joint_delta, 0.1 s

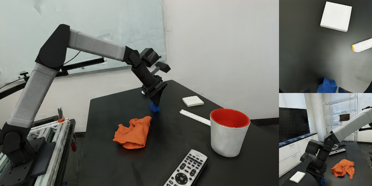R joints 10 132 106 -35 5 11, 518 86 44, 50 0 -86, -3 -100 -1, 59. Camera 310 -451 354, 24 88 -40, 94 -32 -15

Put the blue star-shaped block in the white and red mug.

R496506495504501501501
